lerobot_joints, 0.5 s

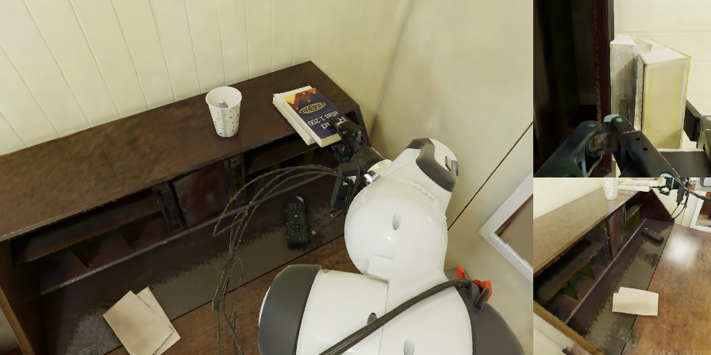R joints -30 26 -18 -107 125 116 -46, 656 -441 293, 100 3 -4, 4 0 100, 50. Camera 148 -2 897, 57 -28 -77, -44 -90 0
{"j1.pos": -29.6, "j2.pos": 26.1, "j3.pos": -18.3, "j4.pos": -106.9, "j5.pos": 124.6, "j6.pos": 116.0, "j7.pos": -46.1, "grip.pos": 57}

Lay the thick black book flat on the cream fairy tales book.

{"j1.pos": -30.2, "j2.pos": 24.5, "j3.pos": -18.6, "j4.pos": -109.0, "j5.pos": 123.8, "j6.pos": 115.2, "j7.pos": -46.4, "grip.pos": 57}
